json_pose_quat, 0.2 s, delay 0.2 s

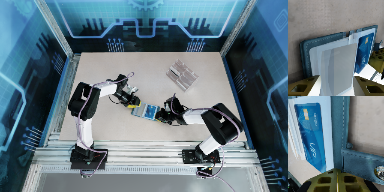R 223 -68 12, 19 66 -72, -18 -70 -69, 0. L 297 54 30, -18 -66 -73, -19 -70 69, 39. Camera -159 -6 953, 50 1 -87, 1 -100 -1
{"right": {"position": [0.223, -0.068, 0.012], "rotation": [0.368, -0.920, 0.121, -0.052], "gripper": 0.000}, "left": {"position": [0.297, 0.054, 0.030], "rotation": [0.366, 0.921, -0.123, -0.051], "gripper": 0.039}}

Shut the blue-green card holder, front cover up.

{"right": {"position": [0.222, -0.070, 0.010], "rotation": [0.357, -0.925, 0.124, -0.046]}, "left": {"position": [0.301, 0.078, 0.029], "rotation": [0.353, 0.925, -0.127, -0.057], "gripper": 0.040}}
